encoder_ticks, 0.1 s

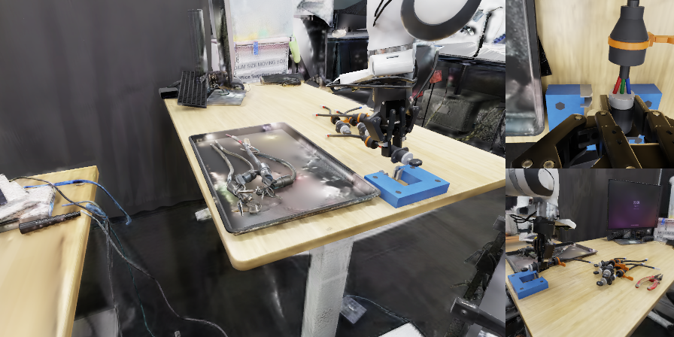R joints -73 21 62 -137 -29 131 -151, 432 -79 69, -20 0 -98, -32 -94 7, 27. Camera 206 534 346, 66 -58 -48, -67 -74 -3
1221,2289,2755,487,1718,3543,331,27

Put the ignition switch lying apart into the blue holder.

1212,2318,2760,499,1710,3550,330,0
